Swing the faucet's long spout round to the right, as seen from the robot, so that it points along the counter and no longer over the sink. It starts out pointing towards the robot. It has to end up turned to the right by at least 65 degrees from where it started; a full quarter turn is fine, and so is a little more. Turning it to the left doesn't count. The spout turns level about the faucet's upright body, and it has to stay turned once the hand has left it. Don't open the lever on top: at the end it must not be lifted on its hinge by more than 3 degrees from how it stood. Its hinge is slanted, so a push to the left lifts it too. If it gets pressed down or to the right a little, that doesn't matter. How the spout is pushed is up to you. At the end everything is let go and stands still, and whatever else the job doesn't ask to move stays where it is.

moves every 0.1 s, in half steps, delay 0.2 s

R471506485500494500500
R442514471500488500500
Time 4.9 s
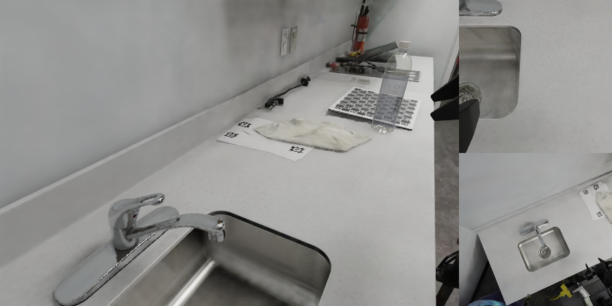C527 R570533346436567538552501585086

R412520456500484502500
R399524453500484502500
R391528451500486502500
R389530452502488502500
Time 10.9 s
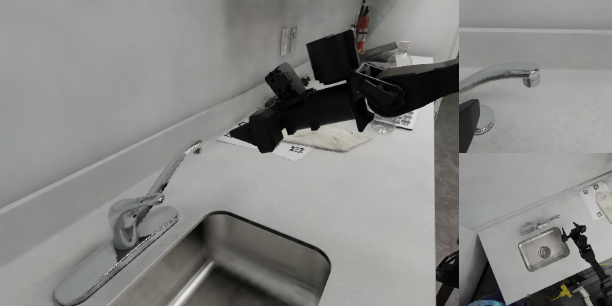C527 R506553379419539544548502588086

hold
hold
hold
hold
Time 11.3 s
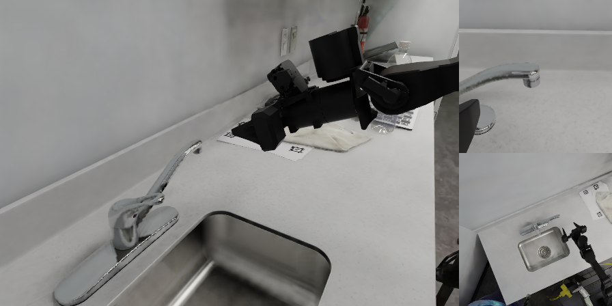C527 R506553379419539544548502588086

hold
hold
hold
hold
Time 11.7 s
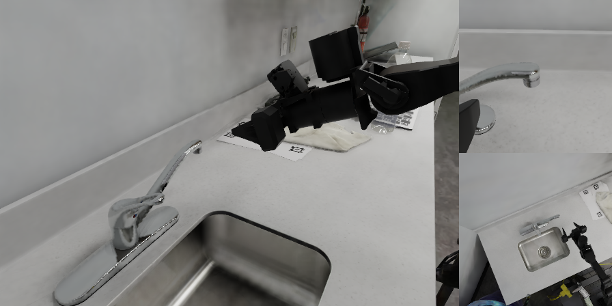C527 R506553379419539544548502588086

hold
hold
hold
hold
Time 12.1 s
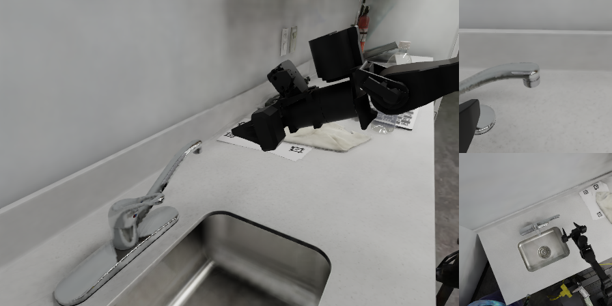C527 R506553379419539544548502588086

hold
hold
hold
hold
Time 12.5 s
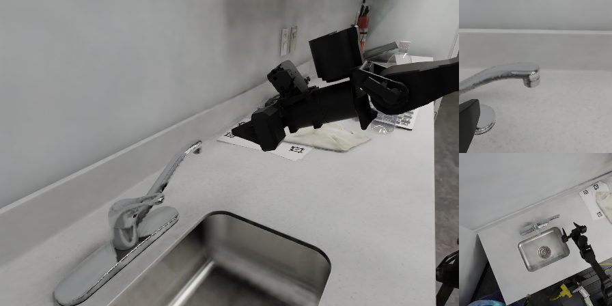C527 R507553379419539544548502588086

done
